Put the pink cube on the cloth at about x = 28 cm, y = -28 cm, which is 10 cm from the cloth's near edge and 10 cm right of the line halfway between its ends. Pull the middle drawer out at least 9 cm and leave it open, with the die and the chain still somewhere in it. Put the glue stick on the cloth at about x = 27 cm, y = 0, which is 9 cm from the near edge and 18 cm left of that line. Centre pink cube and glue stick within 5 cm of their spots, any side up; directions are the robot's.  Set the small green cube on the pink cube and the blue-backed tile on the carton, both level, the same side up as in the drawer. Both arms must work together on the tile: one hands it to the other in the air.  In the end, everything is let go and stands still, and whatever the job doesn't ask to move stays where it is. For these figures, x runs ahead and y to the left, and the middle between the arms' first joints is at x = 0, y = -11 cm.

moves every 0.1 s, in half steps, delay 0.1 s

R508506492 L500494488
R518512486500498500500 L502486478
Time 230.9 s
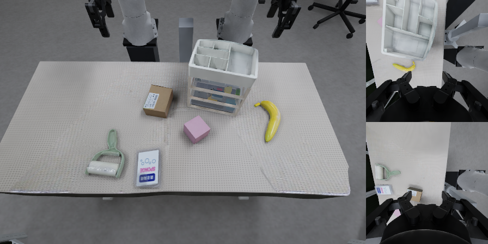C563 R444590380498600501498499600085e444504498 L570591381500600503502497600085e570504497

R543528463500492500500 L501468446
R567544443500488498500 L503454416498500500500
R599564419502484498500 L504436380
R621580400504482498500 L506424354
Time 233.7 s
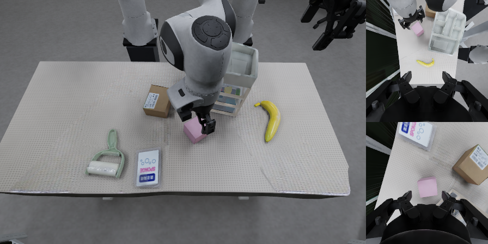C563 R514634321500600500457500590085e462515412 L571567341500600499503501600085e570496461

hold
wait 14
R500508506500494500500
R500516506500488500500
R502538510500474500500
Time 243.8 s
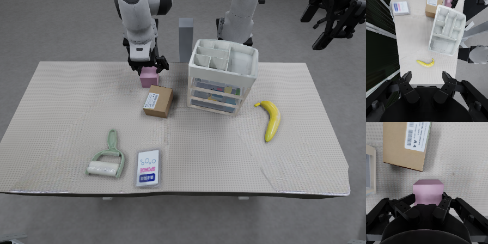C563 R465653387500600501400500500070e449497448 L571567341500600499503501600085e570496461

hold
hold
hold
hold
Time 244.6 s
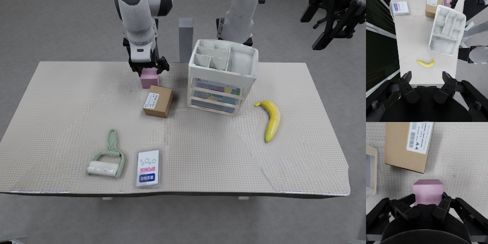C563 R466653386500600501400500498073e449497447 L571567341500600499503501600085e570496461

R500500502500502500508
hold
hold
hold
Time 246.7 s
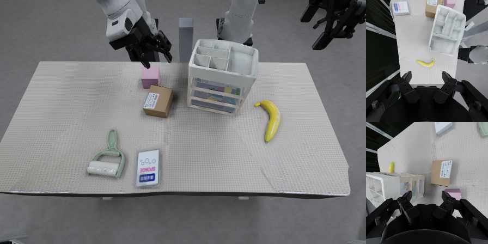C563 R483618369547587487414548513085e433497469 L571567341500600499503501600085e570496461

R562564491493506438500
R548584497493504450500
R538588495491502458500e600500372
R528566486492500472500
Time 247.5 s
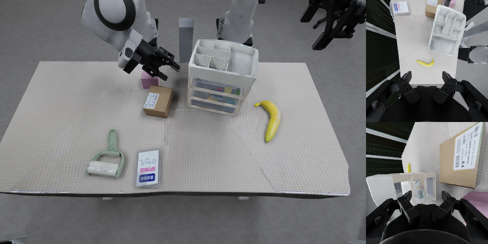C563 R492635372576562481441578519085e443498446 L571567341500600499503501600085e570496461

R516484480492496492500
R516484484492496492500
R514484486492496492500
R512488490494496494500
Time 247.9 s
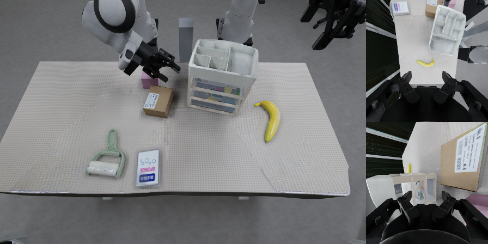C563 R493635370577561481442579517085e444498445 L571567341500600499503501600085e570496461

R506494492496498496500
R504498496
hold
hold
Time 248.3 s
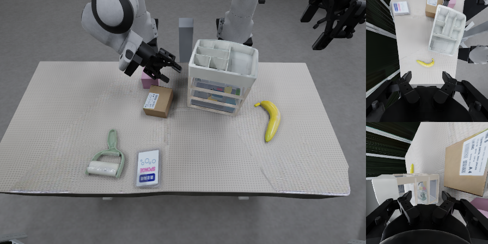C563 R494633369579558480443581515085e444498444 L571567341500600499503501600085e570496461

hold
hold
hold
R506504500500500500460
R512508496500500500460
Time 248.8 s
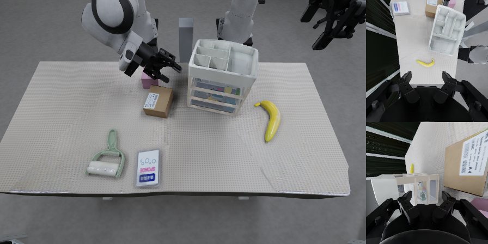C563 R494634369579559480443581515083e445498444 L571567341500600499503501600085e570496461

R520516494500498502460
R526522492500498502460
R530528490500498502460
R532530488500496502460
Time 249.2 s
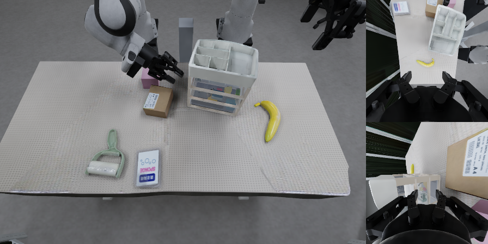C563 R497635368579558479444582515047e448499442 L571567341500600499503501600085e570496461

R530532488502496504460
R530532488502496504467
R532526488502498502477
R534520489500498502487
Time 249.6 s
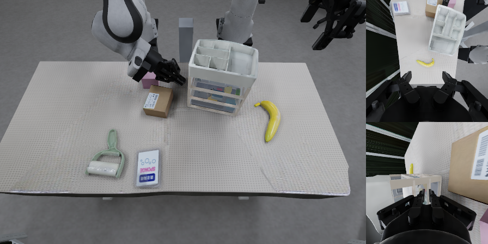C563 R501638366579558480443581514008e454500438 L571567341500600499503501600085e570496461

R534514489
R532508492
R526504494
R520504496
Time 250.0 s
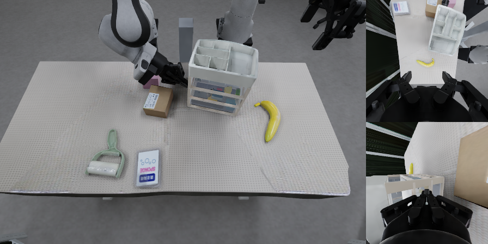C563 R506640365579558481443581513001e458502436 L571567341500600499503501600085e570496461

R512504498
R506504500
R504504506
R506504512
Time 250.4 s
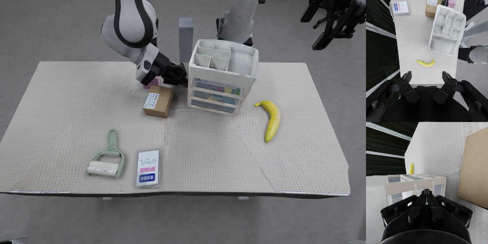C563 R507640364579558481443581513001e460502436 L571567341500600499503501600085e570496461

R510504522
R512504532
R515504546
R517502558
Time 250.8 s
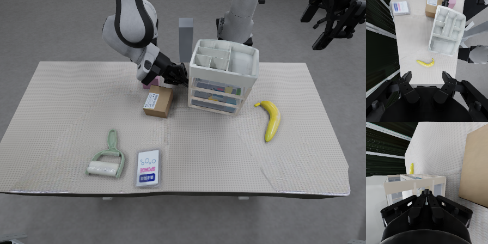C563 R508640365579558480444582513001e460502436 L571567341500600499503501600085e570496461

R517498566
R517494568
R515490568
R515488568
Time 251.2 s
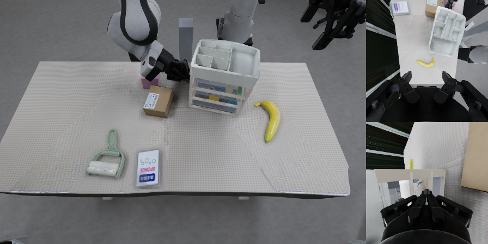C563 R511642371579558481443581514001e459501437 L571567341500600499503501600085e570496461

R513488566
R513488564
R511488554
R509488546
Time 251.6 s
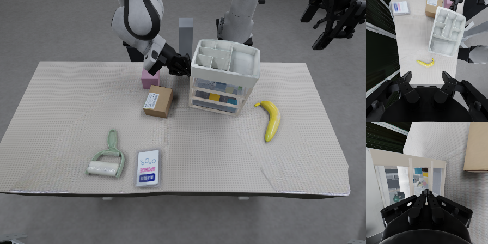C563 R512642378579558481443581514001e457500440 L571567341500600499503501600085e570496461

R506488532
R504488524
R490486520
R478486520
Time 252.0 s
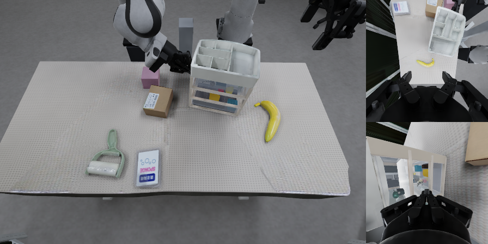C563 R513642381579559481443581514001e456499442 L571567341500600499503501600085e570496461

R460474525502498504499
R444464529506496508499
R441428539514492518499
R447394547524488524499
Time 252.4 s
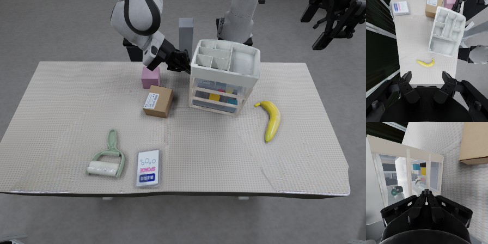C563 R509641384577562484439578514001e451499444 L571567341500600499503501600085e570496461

R459364555528486532499
R469344560531484536499e329516713
R479358562525488540499e377524706
R483376564523492546499e423528693
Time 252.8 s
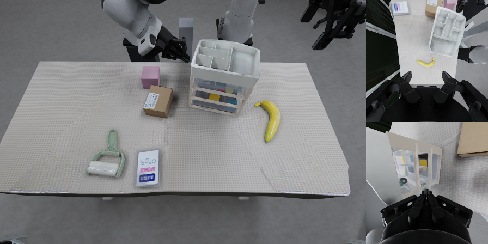C563 R506629390569572503429568517001e434497459 L571567341500600499503501600085e570496461

R505396574517498560499e465528675
R525418580513504572499e500524644
R555446575507508578499
R577466565501510580499
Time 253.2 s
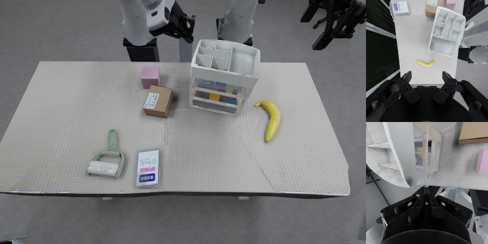C563 R510615400548586515413545519001e429499477 L571567341500600499503501600085e570496461

R587496537485514568499
R590520509469516554499
R590550479455516541499
R593570457444516533499
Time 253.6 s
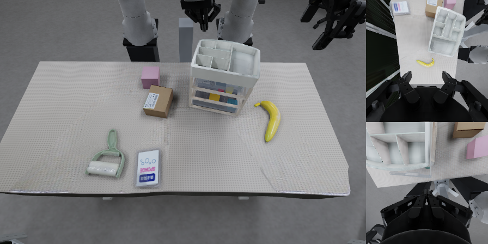C563 R523613410517598507403515520001e438499481 L571567341500600499503501600085e570496461

R585570451448514523499
R581564453456512517499
R565546459468508508499
R551528463476508502499
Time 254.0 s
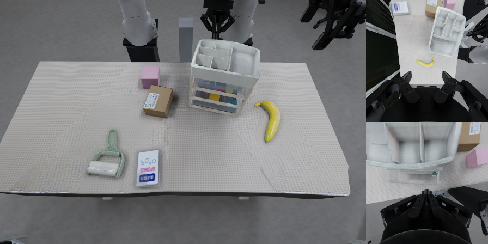C563 R534623407501598482402505521001e452497474 L571567341500600499503501600085e570496461

R534512469486506498499
R522502474490506496499
R512496478492504496499
R508494482492504496499
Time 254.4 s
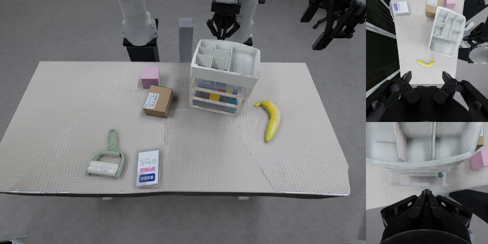C563 R539627405499597477403504523001e458497468 L571567341500600499503501600085e570496461

R506492484492502496499
R504494484492502496499
R504494486494502496499
R500496490
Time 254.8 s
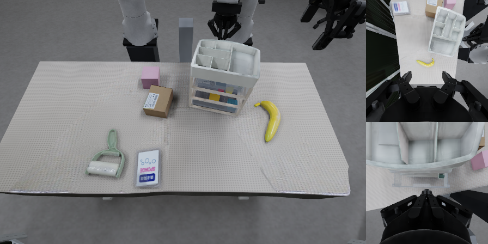C563 R540626404500597475403506523001e458497467 L571567341500600499503501600085e570496461

R498496494
R498498498
hold
hold
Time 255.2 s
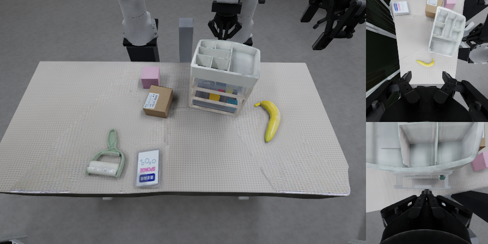C563 R540626403501597474403507524001e458497467 L571567341500600499503501600085e570496461

hold
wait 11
R500504490
R500508478
R497518458
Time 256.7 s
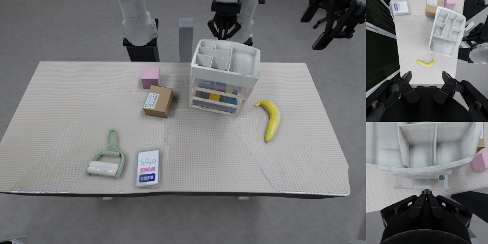C563 R539626402501596474403507524001e458497467 L571567341500600499503501600085e570496461

R497528442
R501540450
R507550464
R518548490508500496499
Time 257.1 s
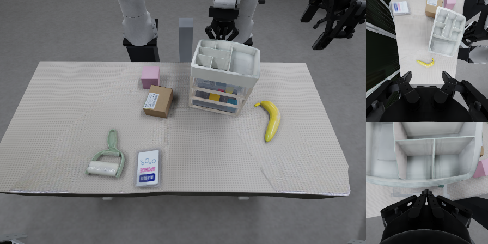C563 R536628395500596471403507523001e459497463 L571567341500600499503501600085e570496461

R524544508510500494499
R531530538514500488499
R533518558518498482499
R529510574520498480499
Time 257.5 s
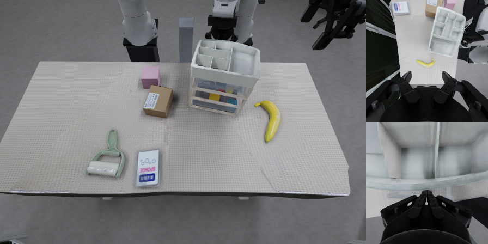C563 R538633397503597474403510523001e461498456 L571567341500600499503501600085e570496461

R523506582520496480499
R515502574516494482499
R511498564512494486499
R505498546510494490499
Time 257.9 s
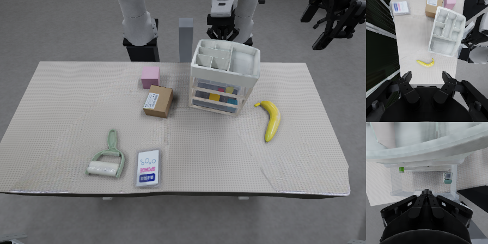C563 R543635408514598484405517525001e461498459 L571567341500600499503501600085e570496461

R502498532508494492499
R500500518506496494499
R500500508504496496499
R500502504
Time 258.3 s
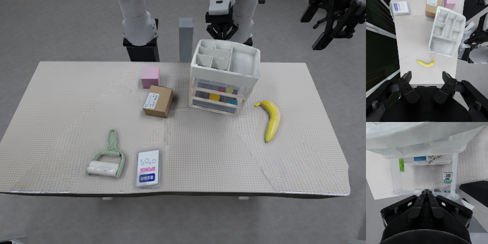C563 R543634413518598488405521525001e460497462 L571567341500600499503501600085e570496461

hold
hold
hold
hold
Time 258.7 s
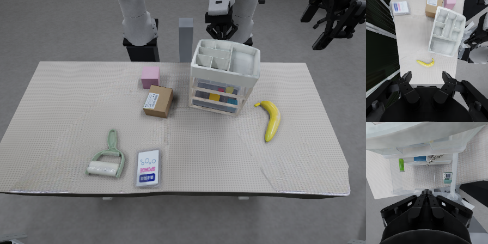C563 R543634413519598488405521524001e460497462 L571567341500600499503501600085e570496461

hold
hold
hold
R502496492498500504499
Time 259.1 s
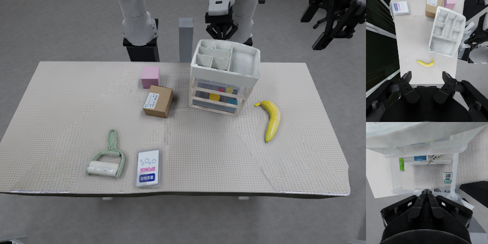C563 R543634413519598489405521523001e459497462 L571567341500600499503501600085e570496461

R504488482494500506499
R500484476490490510499
R498482470486482512499
R497480464480460518499
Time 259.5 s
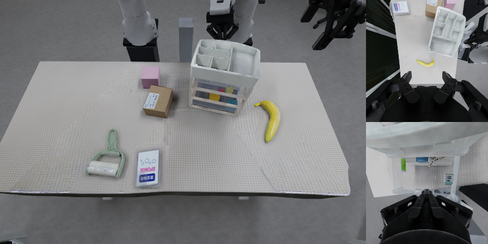C563 R543634412518597487404521518001e459497462 L571567341500600499503501600085e570496461

R499480458474442526499
R515482452469420534499
R531484448465408541499
R547488445467402547499
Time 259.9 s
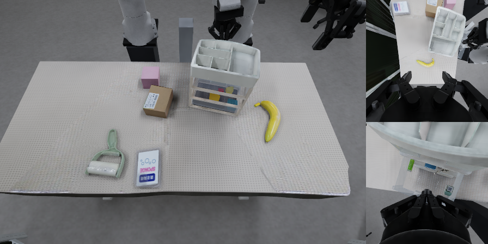C563 R544632407513597478402510485001e460498461 L571567341500600499503501600085e570496461

R557494443469400550499
R563496441473402552499
R565498437477402554499
R563498439479410554499
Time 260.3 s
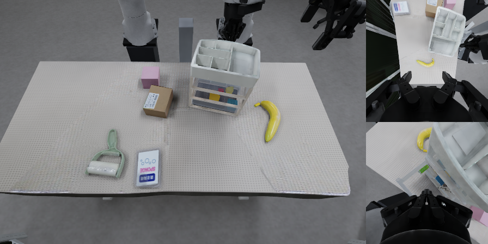C563 R550630402505594465424481438001e463499453 L571567341500600499503501600085e570496461

R561498441481416554499
R553500451485432546499
R545500455487444540499
R539506453488464528499
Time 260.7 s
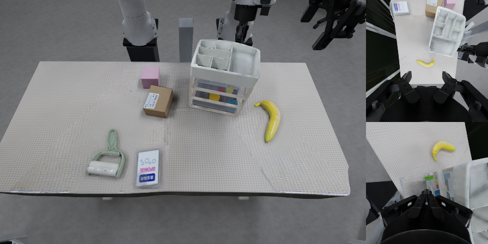C563 R557630397498591458463461416001e467502442 L571567341500600499503501600085e570496461

R533510449488478520499
R529514448488490512499
R525516450488496508499
R519510458490500506499
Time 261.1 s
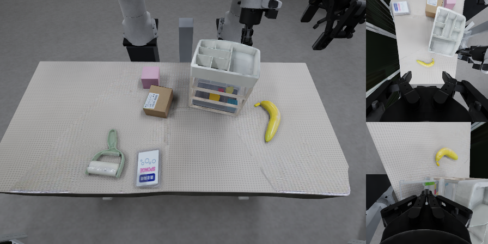C563 R561632394496589455479455413001e470505436 L571567341500600499503501600085e570496461

R515502464492504504499
R512494468492504502499
R510490470492504500499
R508488470492504500499
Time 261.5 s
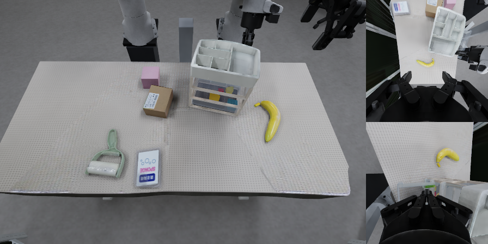C563 R562634392495589454481454413001e472507433 L571567341500600499503501600085e570496461

R506488470492504500499
R506490474494506500499
R504496484496506498499
R502500492
